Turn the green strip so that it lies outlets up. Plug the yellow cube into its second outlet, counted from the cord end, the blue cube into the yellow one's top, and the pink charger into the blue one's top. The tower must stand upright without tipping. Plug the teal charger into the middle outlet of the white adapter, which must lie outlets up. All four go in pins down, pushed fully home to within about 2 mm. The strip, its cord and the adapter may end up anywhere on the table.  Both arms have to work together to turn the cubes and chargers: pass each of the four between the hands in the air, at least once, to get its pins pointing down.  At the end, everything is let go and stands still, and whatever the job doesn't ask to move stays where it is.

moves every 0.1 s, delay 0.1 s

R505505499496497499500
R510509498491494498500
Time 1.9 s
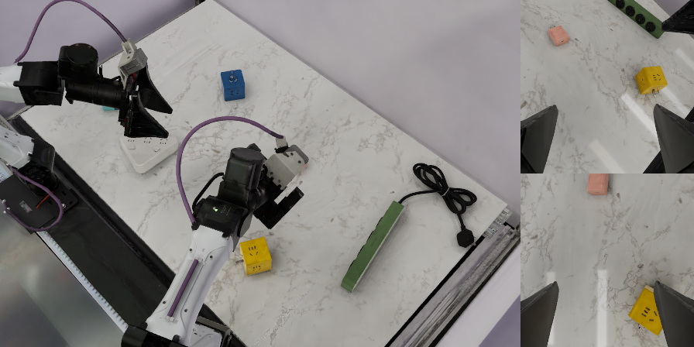C556 R501738405540558571570530436086 L451725437597524497504471404086

R528517497483492497500
R544520497478492496500
R561521497474490497500
R568525496471488499500
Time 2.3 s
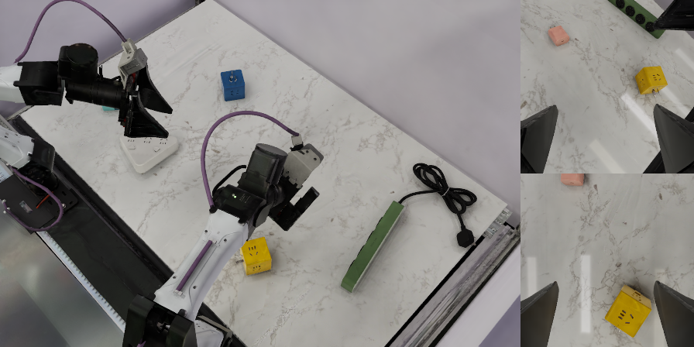C556 R511745404539569561572519433086 L451725437597524497504471404086

R572526496471486503476
R571528496472486505476
R568526495475486508484
R564525494477486511500
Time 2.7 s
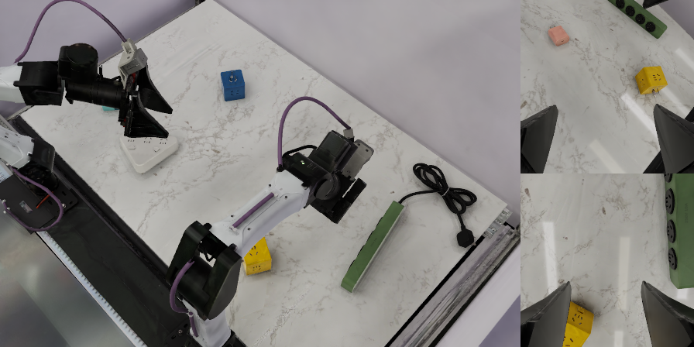C556 R537754405533585541575503434063 L451725437597524497504471404086

R557523495482486511500
R551523495485487511500
R535523495489490509500
R526520499493492507500
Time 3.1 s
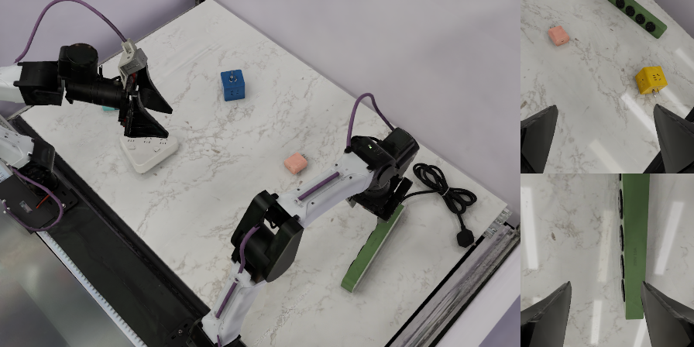C556 R560763406523593529580499440063 L451725437597524497504471404086

R510517497496494505500
R501513496497496504500
R495508496498497503500
R495506496499498503500
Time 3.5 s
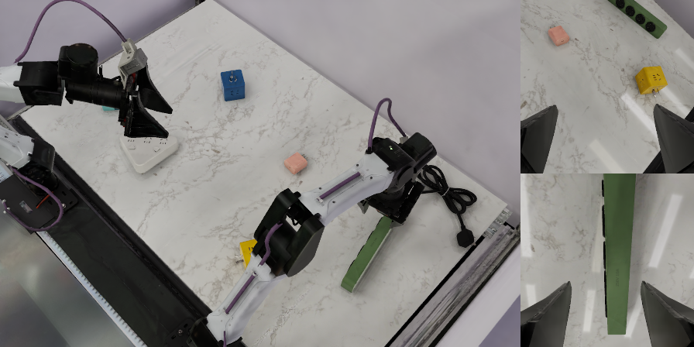C556 R565769406518595525583499444063 L451725437597524497504471404086

R495505496499498503500
R496503497499498502500
R497502497
R497502497
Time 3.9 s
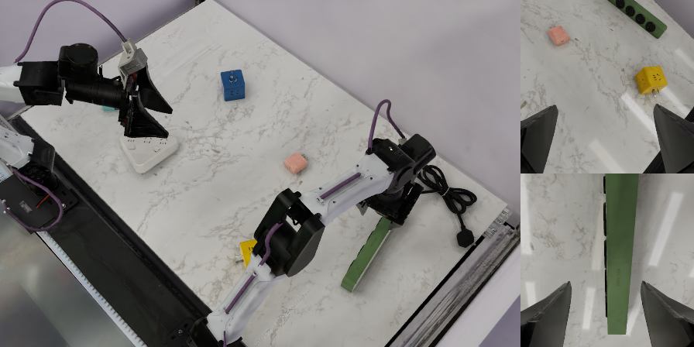C556 R565769406517595524583499444063 L451725437597524497504471404086

R497502497
R497501498
R497501498
R498500498
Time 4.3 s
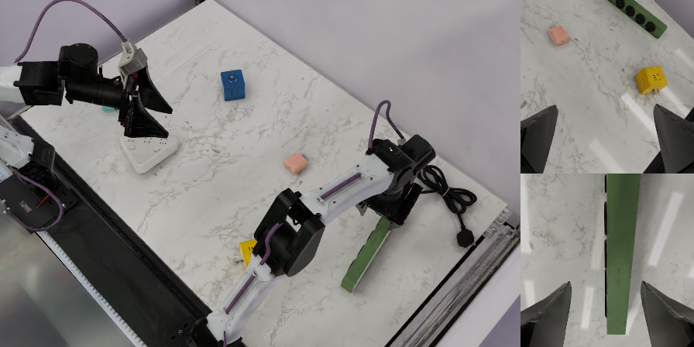C556 R565770406517596524584499445063 L451725437597524497504471404086

R498500498
R499500498
hold
hold
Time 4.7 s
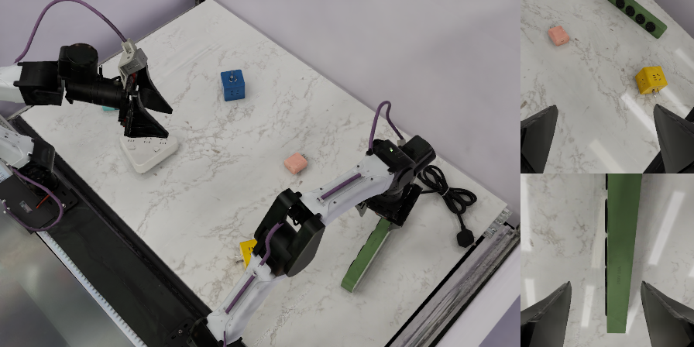C556 R564770405516596524584500446063 L451725437597524497504471404086

hold
hold
R504502500502500498500
R508504500503500496500
R510510497503501495500
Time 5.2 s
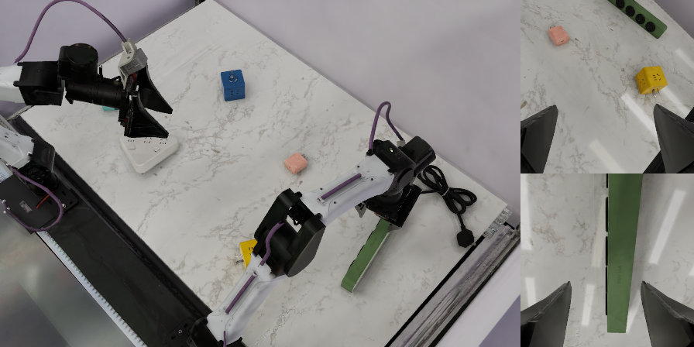C556 R564771405514596523584501446063 L451725437597524497504471404086

R514509498504501492500
R514510500505501492500
R514509502505501492500
R515506506505501492500
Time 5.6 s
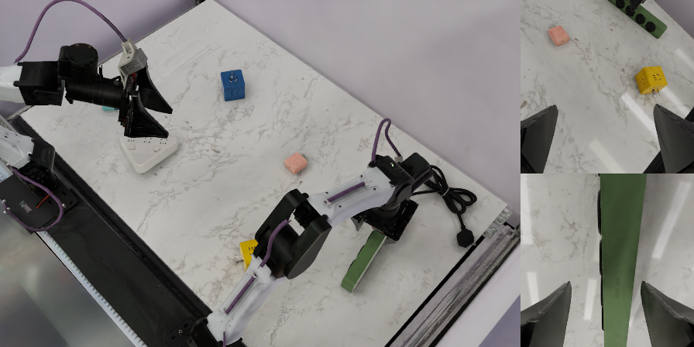C556 R563781401513597521583501445063 L451725437597524497504471404086

R514504509504500493500
R513501510504500493500
R511501508503500495500
R508501506502500496500
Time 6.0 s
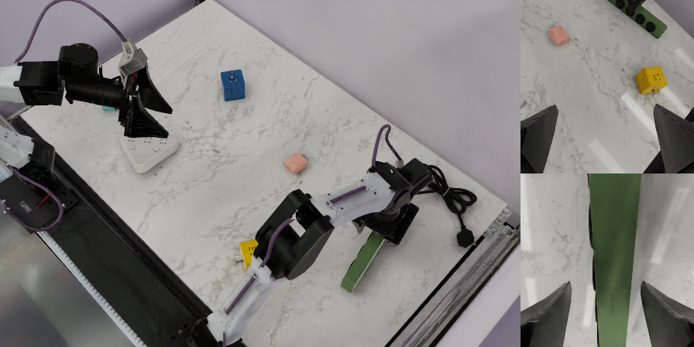C556 R565784402515596523583500444063 L451725437597524497504471404086

R506500505501500497500
R506500505501500497500
R505500504501500497500
R506500504501500497500
R506500504501500497500
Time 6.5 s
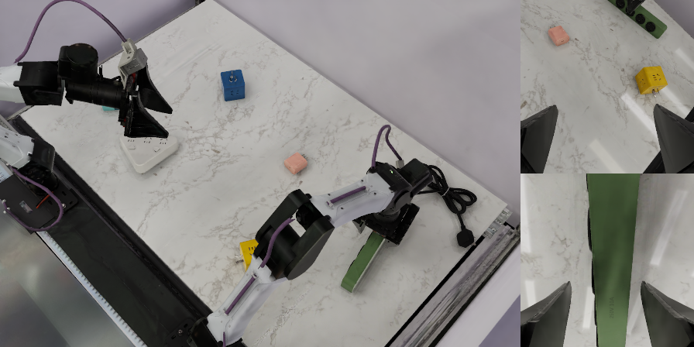C556 R566784402516596524583500444063 L451725437597524497504471404086

R505500504
R504500502
R503500501
hold
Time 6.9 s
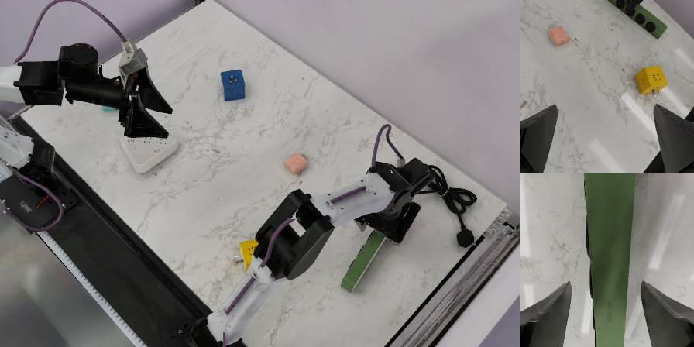C556 R567784403518595525583499444063 L451725437597524497504471404086

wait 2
R500502499
R500504499499500501500
R500506499
R500507498498500502500
R500506499
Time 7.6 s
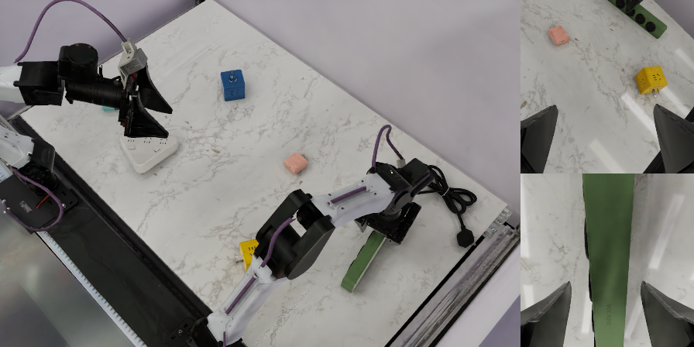C556 R567785403517595525583499444063 L451725437597524497504471404086

R501504500
hold
R502498500
R502497501
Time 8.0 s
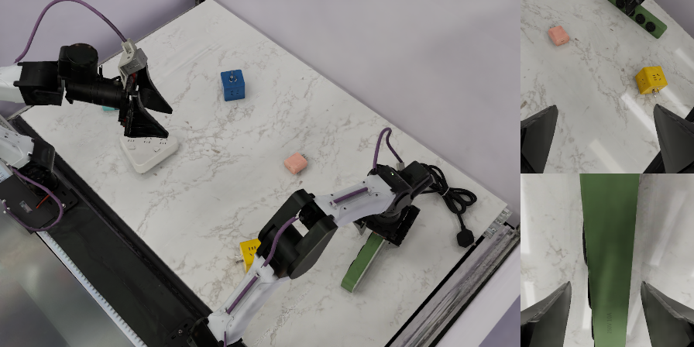C556 R567787403516596523583500444063 L451725437597524497504471404086

R502497501
R502497501
R502497501
R502497501
R501497501
R499499499
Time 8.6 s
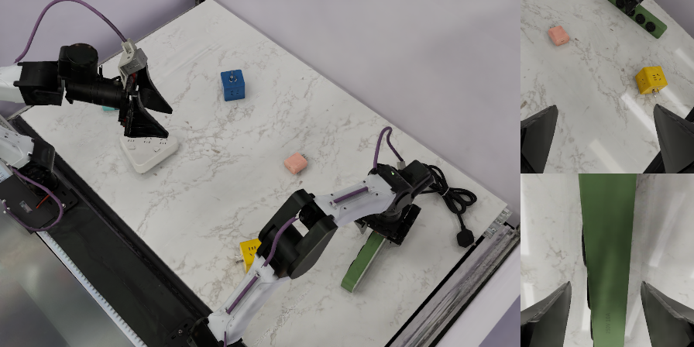C556 R567787403517596524583499444063 L451725437597524497504471404086

R498500499
R497501498
R498501498
R498501498
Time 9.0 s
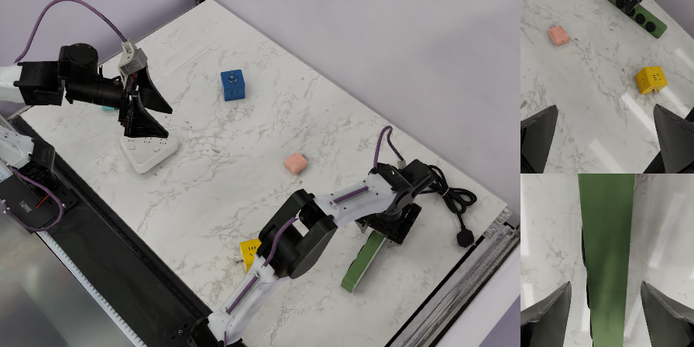C556 R568786403517596524583499444063 L451725437597524497504471404086

hold
hold
hold
R499501499499500500460
R499500499499500500460
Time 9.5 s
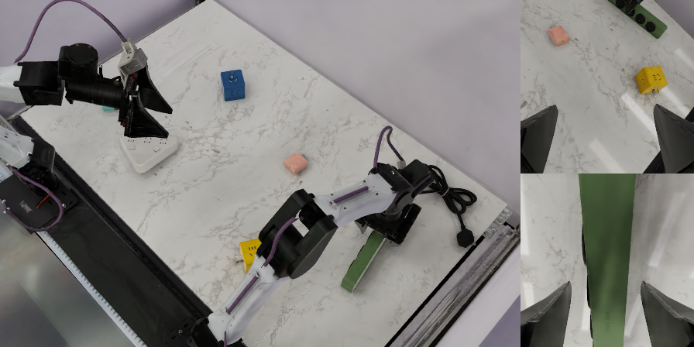C556 R567786403517596524583499444057 L451725437597524497504471404086

R499501499499500500460
R499501499499500500470
R499500499499500500470
R500500499499500500470
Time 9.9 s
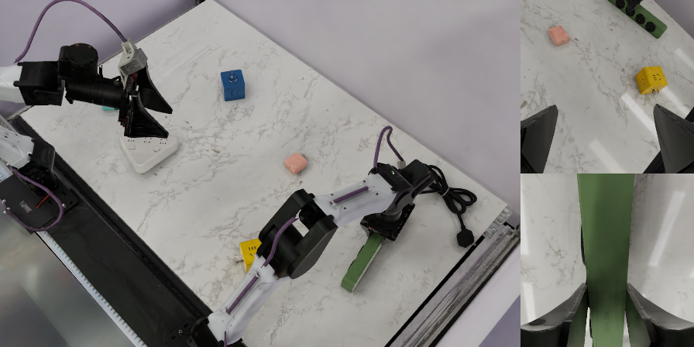C556 R567786403517596523583499444032 L451725437597524497504471404086

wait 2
R500500499
R499501498
R498498498499500501490
R497496497
R496490496498501502490
R496483496498501502490
R496476499499503502490
R497471505503506501490
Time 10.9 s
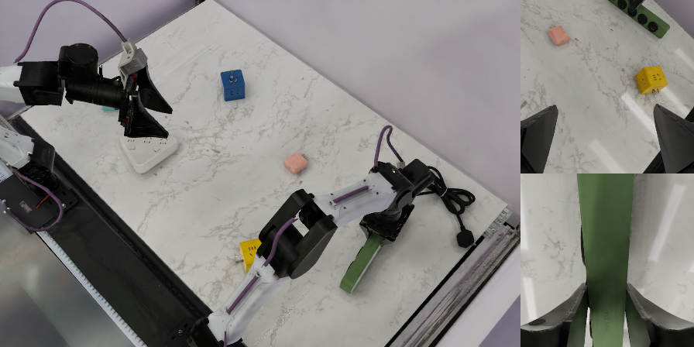C556 R566785401515597520583499444032 L451725437597524497504471404086

R496472514507511502490
R492475520509516503490
R487479528513520505490
R483482534516523506490
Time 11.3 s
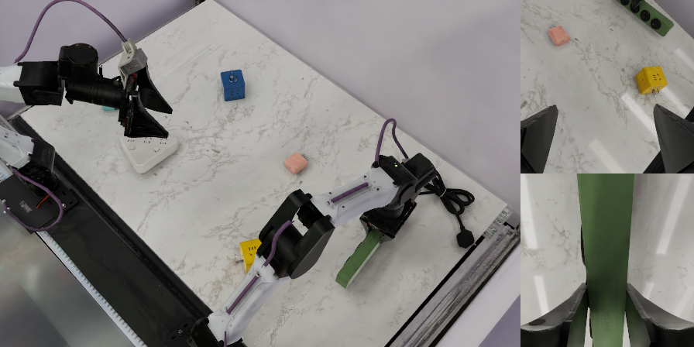C556 R565781402514597519578501437032 L451725437597524497504471404086

R481484538520524508490
R480485538523524509490
R481482536525523508490
R483475536527523507490
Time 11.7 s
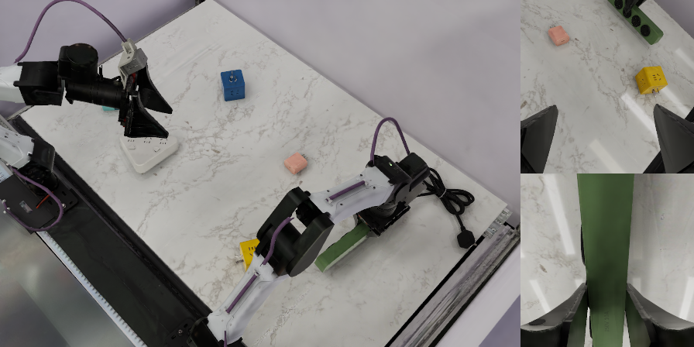C556 R559784407509597524562513423032 L451725437597524497504471404086

R484470537530522505490
R485470537531521506490
R485472536532521505490
R488471536533520505490
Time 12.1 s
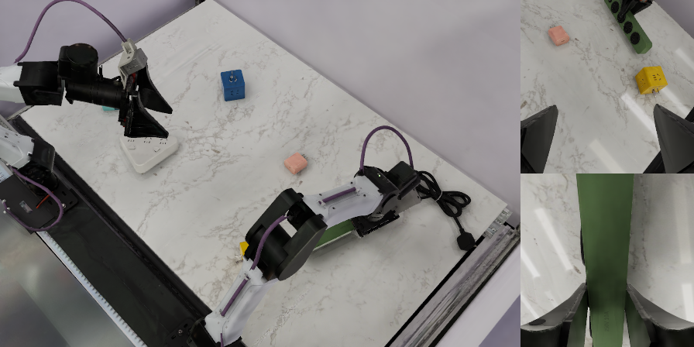C556 R553784411508593537543530415032 L451725437597524497504471404086

R489470536535520504490
R489469536536519504490
R490469535537518503490
R490468535538517502490
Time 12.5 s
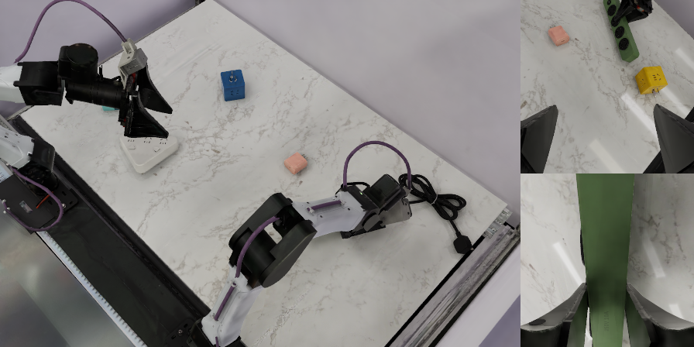C556 R547785414512584553524549416032 L451725437597524497504471404086

R490469534537516501490
R490469534537515500490
R491472532533512498490
R492476530530509497490
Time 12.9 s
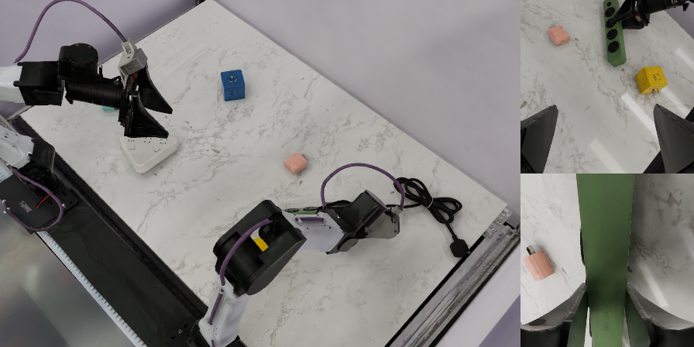C556 R543786418521570568507569428032 L451725437597524497504471404086

R494482525523504497490
R495488519517501498490
R497493515512500498490
R497497513510499498490
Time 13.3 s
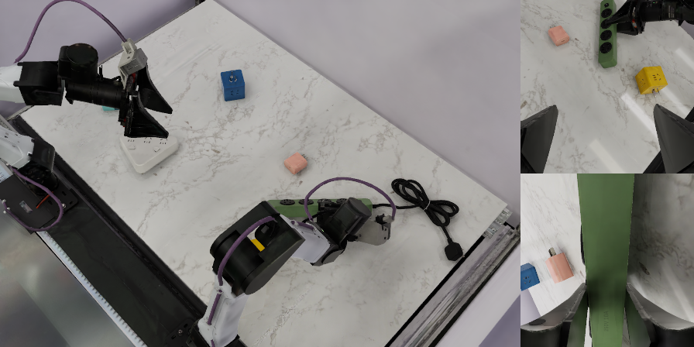C556 R540786421526560576502578438032 L451725437597524497504471404086

R497499511508498499490
R496501509506498499490
R495502507504498499490
R495502505503498500490
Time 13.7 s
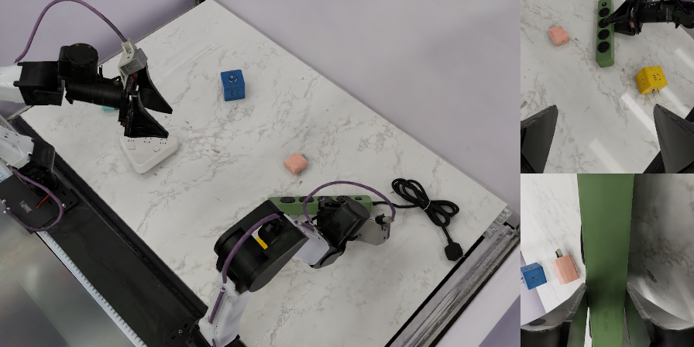C556 R541786423526556579503581442032 L451725437597524497504471404086

R495502504502498500490
R494502504
R495502504
R495502504
R495502504
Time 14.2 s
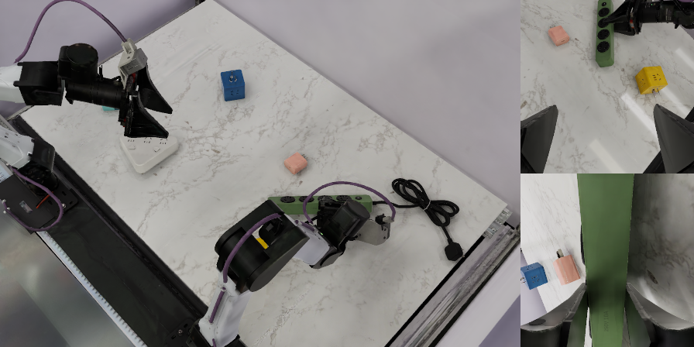C556 R541786423526555579503582442032 L451725437597524497504471404086

R495502503
R495502503
R495502502
R496502501
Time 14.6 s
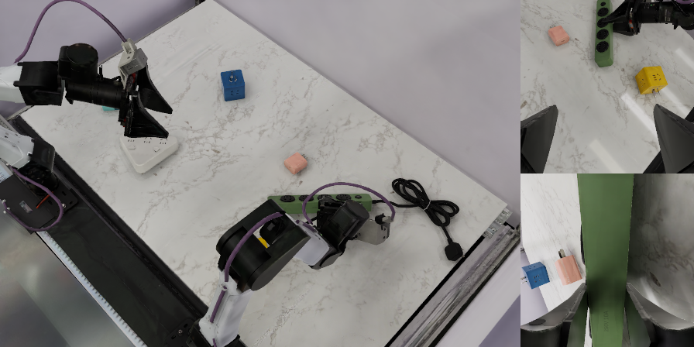C556 R540786424526554580503583444032 L451725437597524497504471404086

R496502500
R497502499
R497502499
R498502499
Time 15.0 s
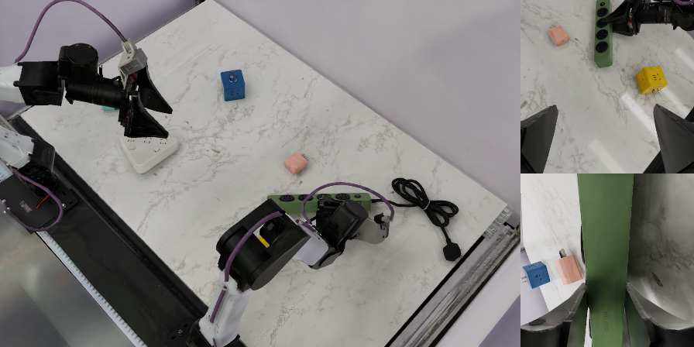C556 R540786424526553580503583444032 L451725437597524497504471404086

R498502499
R498502499
R498502499
R498502499
R498502499
R498502499
R498502499
R498502499499500500518 L504504500500496501500
R498502498499500500518 L508508499499492503500
R497505495497500501517 L516519484499491507500
R501503494496501502500 L522526471498491509500
R501501491492502503500 L531536457499490513500
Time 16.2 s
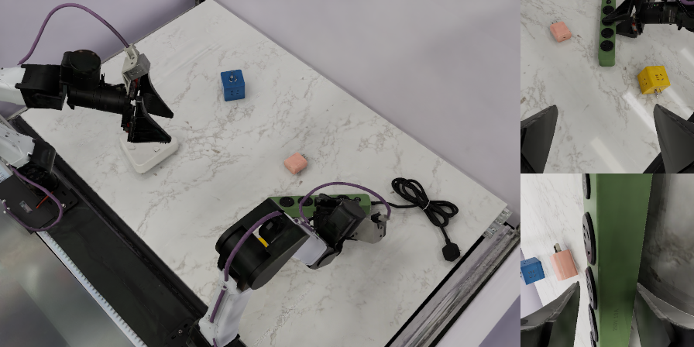C556 R538787424525554580506582443047 L453729433596529500508472404086

R502498488488502502500 L536537453501487512500
R503496484480503502500 L540532450504486510500
R505493482475504501500 L540531450506485508500
R507491482469505499500 L541527451509486505500
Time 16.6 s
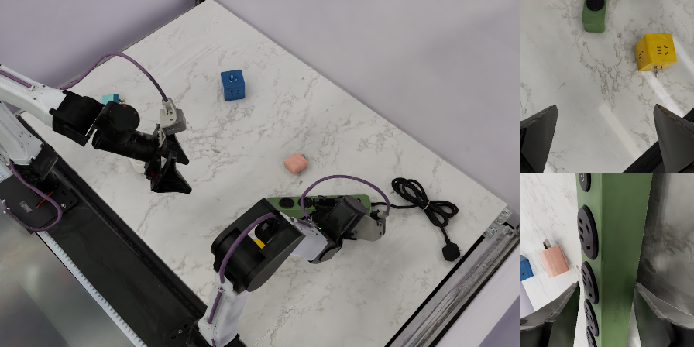C556 R537788422523563574507575434047 L463748415587549505517480404086

R508488482466505498500 L540530450511487504500
R510486481467505496500 L538533450512489503500
R512484481469505495500 L536534450513491502500
R515489481476506495500 L530532458511493500500
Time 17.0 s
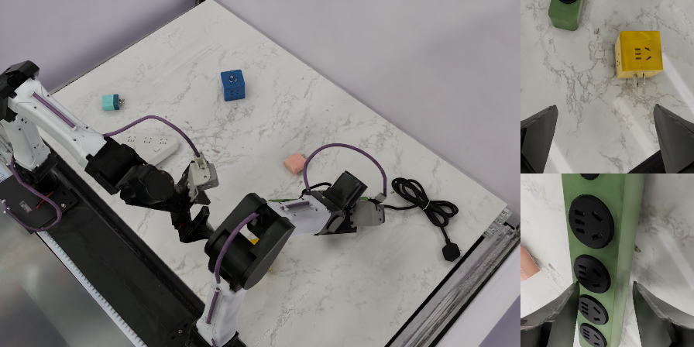C556 R536787419523583551510550414048 L476761395583554516524492403086

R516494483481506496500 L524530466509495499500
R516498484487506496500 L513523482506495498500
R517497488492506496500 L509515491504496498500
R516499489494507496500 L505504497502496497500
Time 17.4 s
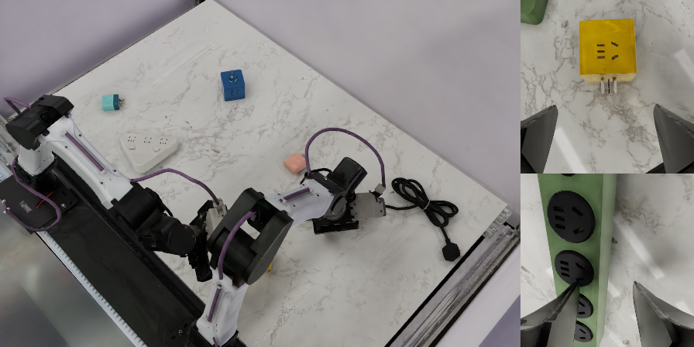C556 R536787415524591534512532406048 L482774385580555523525503403086

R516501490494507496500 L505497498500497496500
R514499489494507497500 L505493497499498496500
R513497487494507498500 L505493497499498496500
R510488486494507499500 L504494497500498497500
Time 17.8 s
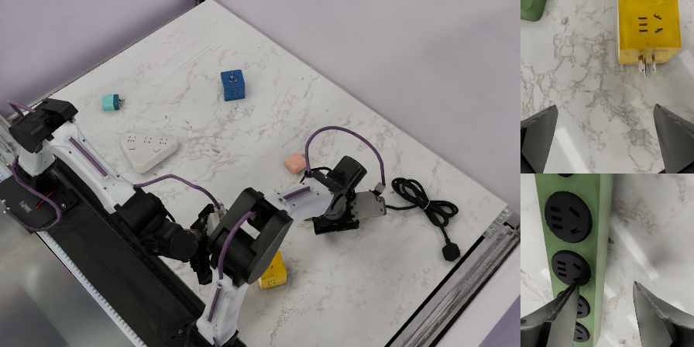C556 R536786414525591532513530405049 L482776385580555524526504404086

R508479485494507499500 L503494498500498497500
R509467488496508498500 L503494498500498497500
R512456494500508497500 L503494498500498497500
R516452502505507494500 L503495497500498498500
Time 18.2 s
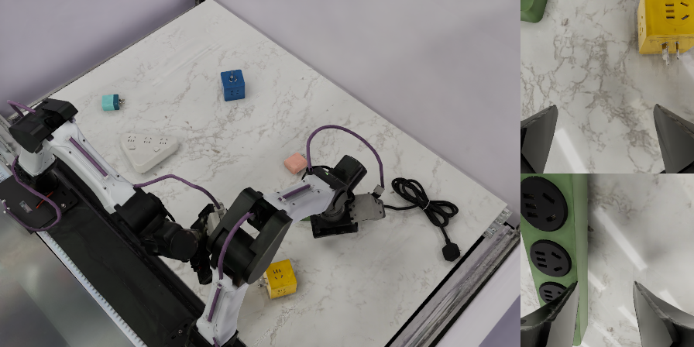C556 R534786410521595523512521403049 L483776385580554524527504404086

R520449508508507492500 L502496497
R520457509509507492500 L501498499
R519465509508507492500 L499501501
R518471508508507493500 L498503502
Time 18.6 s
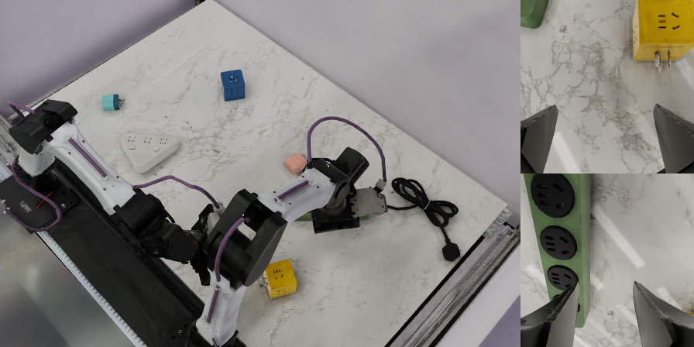C556 R534779409522595522512520403049 L484774384582552525528502404086

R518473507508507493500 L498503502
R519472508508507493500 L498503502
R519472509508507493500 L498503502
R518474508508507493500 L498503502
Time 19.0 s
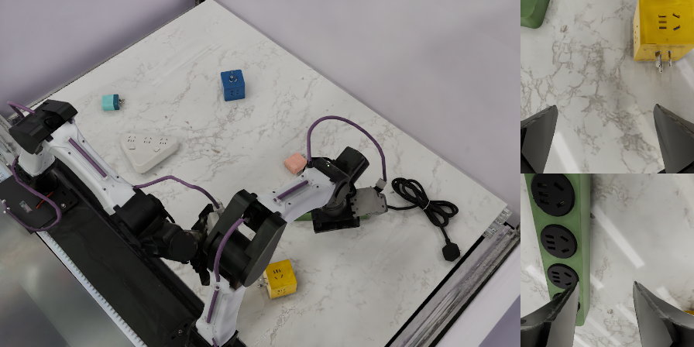C556 R535778409522595523512521403049 L484774384581552525528502404086

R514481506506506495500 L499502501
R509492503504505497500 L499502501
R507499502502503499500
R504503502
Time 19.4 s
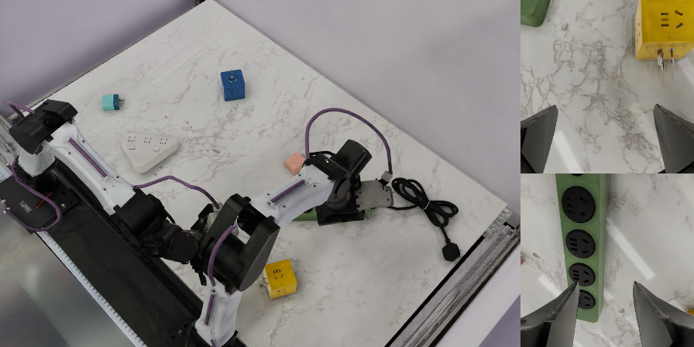C556 R538772411528592527509526404049 L483774384581553526528503404086

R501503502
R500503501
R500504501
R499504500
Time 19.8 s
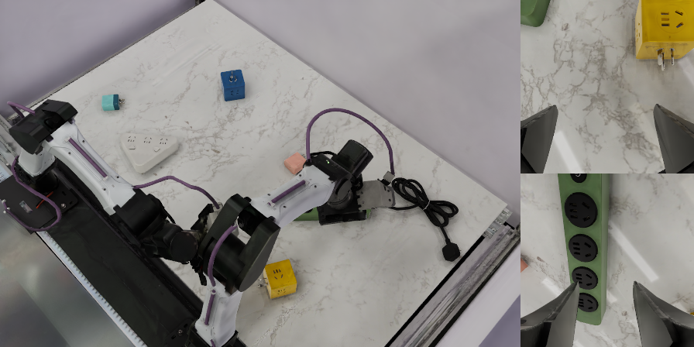C556 R539771411529591528508527404049 L483774384581553526528503404086

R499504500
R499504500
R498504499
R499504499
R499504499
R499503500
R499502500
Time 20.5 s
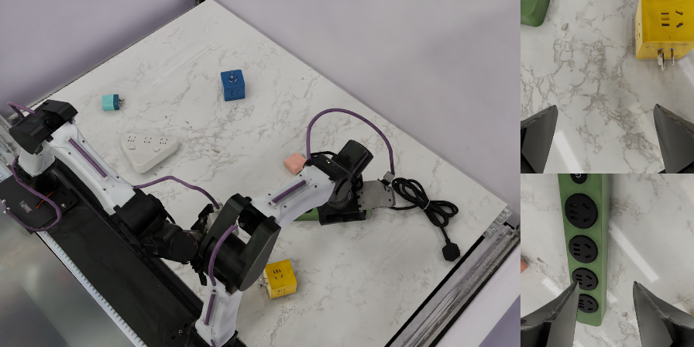C556 R539772412529592528508526404049 L483774384581553526528503404086

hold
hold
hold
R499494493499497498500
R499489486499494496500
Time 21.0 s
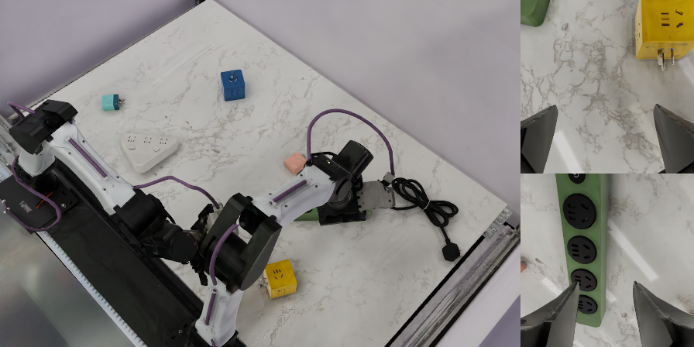C556 R539772412529592527508526404049 L483774384581553526528503404086

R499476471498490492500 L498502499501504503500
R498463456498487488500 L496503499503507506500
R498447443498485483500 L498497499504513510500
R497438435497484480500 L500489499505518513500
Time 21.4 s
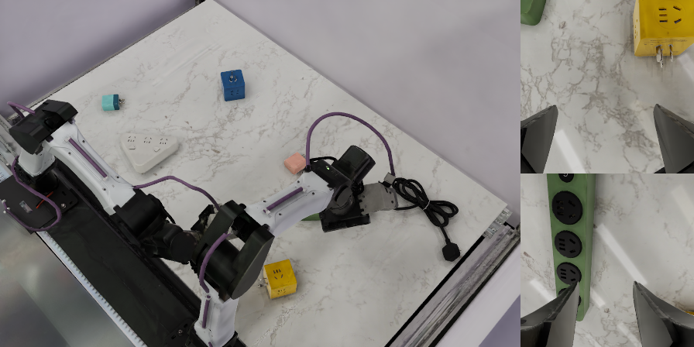C556 R540767404533590529517524404049 L483775383580555524525505403086

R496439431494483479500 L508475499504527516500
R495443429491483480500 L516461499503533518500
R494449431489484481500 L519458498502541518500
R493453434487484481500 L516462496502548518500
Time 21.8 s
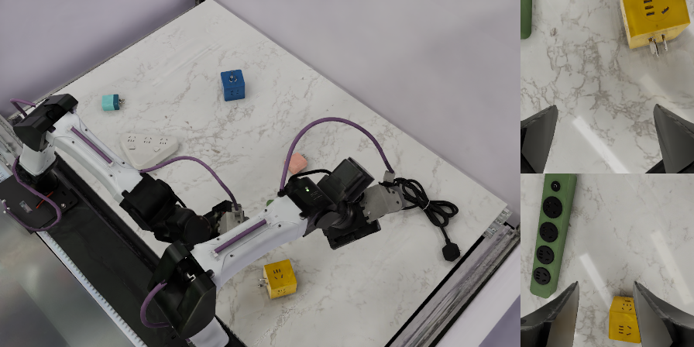C556 R542745384551580533532518407049 L486769384575566509503510401086

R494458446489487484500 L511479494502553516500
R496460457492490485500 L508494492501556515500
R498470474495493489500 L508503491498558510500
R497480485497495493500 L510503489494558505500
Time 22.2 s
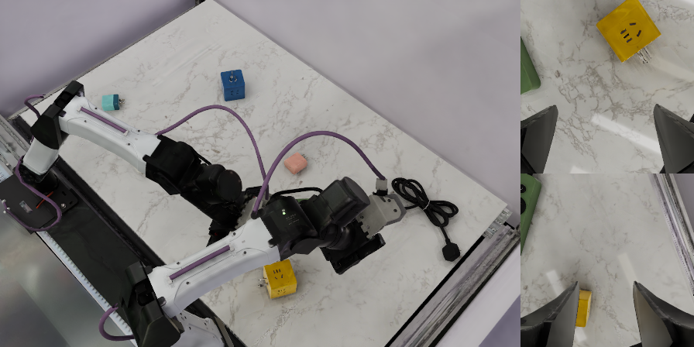C556 R542732367562572530540503409049 L494761385564574480461508408086

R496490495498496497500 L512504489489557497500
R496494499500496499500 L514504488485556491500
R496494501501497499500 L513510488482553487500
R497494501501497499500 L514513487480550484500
